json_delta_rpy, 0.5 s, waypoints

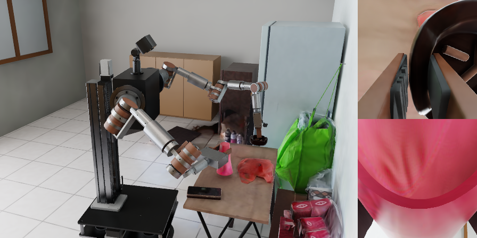R 575 -115 165, 54 83 12, -84 55 -1, 62. L 762 165 146, 16 -17 -97, -4 -99 16, 15. Base. Head 0 54. Camera 659 -1788 941, -18 92 -34, 98 19 0

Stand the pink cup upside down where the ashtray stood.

{"right": {"position": {"x": -5.5, "y": 7.1, "z": -26.0}, "grip": 0.79}, "left": {"position": {"x": 0.7, "y": -0.2, "z": -0.8}, "rotation": {"roll": 0.0, "pitch": 0.0, "yaw": 0.1}, "grip": 0.00}, "head": {"pan": 0.0, "tilt": -0.5}}
